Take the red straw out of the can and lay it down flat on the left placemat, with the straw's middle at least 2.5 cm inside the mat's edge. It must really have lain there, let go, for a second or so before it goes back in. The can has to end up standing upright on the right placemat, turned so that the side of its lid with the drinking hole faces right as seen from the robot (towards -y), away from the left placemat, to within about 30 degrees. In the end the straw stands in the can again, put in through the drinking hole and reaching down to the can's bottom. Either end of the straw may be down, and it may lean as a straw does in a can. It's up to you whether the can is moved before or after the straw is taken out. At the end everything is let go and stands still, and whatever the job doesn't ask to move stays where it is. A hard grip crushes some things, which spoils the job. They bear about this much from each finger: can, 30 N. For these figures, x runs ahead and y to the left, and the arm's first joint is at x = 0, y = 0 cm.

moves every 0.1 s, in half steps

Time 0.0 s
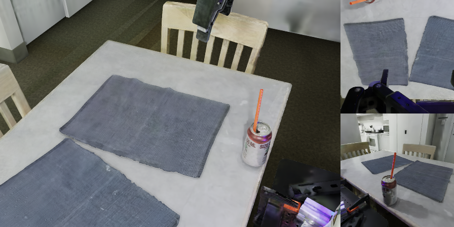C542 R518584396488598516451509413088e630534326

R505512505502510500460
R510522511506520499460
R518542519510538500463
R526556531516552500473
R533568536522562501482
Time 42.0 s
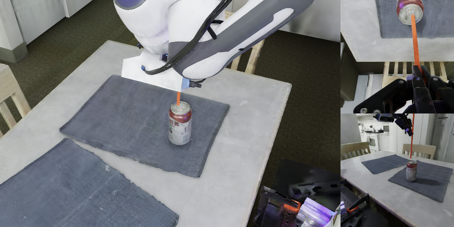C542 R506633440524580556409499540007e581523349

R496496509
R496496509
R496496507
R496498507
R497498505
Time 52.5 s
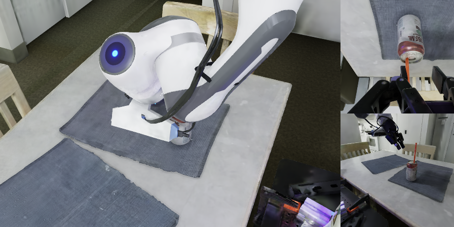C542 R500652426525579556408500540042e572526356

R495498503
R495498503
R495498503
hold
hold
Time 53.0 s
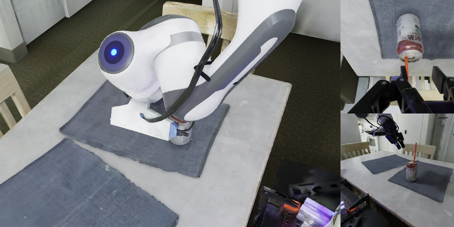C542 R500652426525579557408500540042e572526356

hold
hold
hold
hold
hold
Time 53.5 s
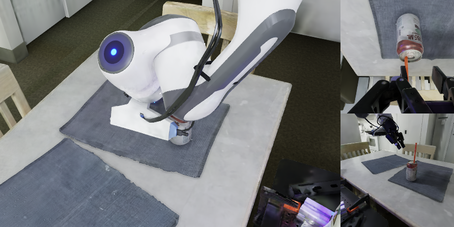C542 R500651426525579557408500540042e572526356

hold
hold
hold
hold
hold
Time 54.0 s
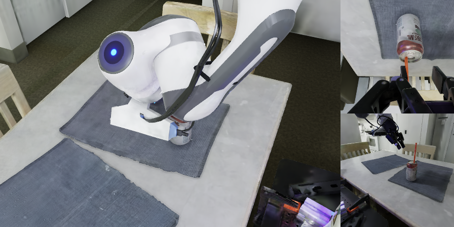C542 R500652426525579557408500540042e572526356

done
